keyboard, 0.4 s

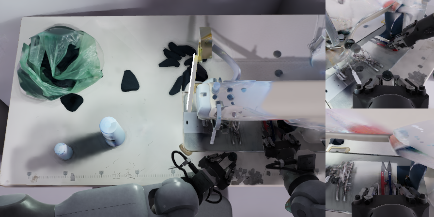R 304 1075 307, -10 67 74, 99 0 13, 34. L 186 1047 219, 56 65 51, 65 4 -76, 22. Camera 1091, 0 95 32, 100 0 0

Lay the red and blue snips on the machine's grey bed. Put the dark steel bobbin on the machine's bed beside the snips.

R> d3 r16 s29 L> d38 f9 w21 e1 x22
